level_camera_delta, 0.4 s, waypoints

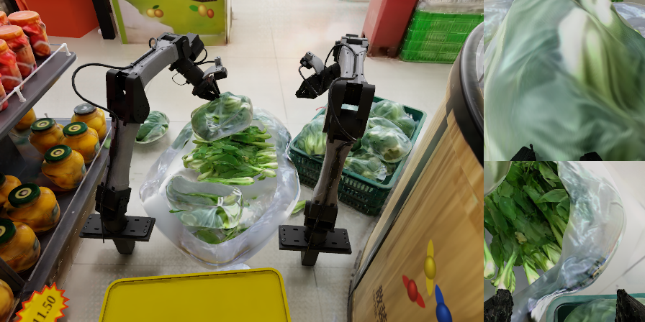R 217 520 925, -56 70 43, 61 1 79, 60. L -73 559 932, 67 74 -5, -5 -2 -100, 19. Camera 917, 1 67 74, 100 -1 0

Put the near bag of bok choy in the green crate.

R338504501505436515499 L500500500500500500487
